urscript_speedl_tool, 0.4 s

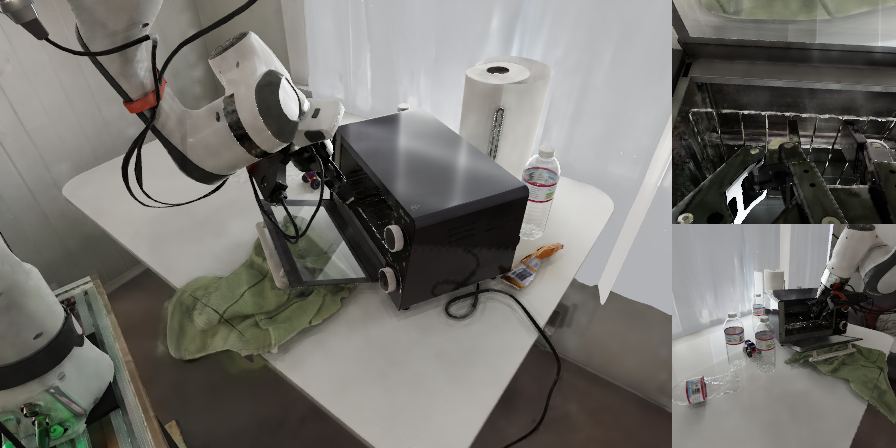R -13 476 673, 42 89 15, -38 2 93, 35. Camera 608, -5 62 78, 100 7 0

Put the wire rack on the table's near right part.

speedl(in_tool([-0.007, 0.025, 0.017, 0.00, -0.07, 0.04]), a=5)
rq_move(152)
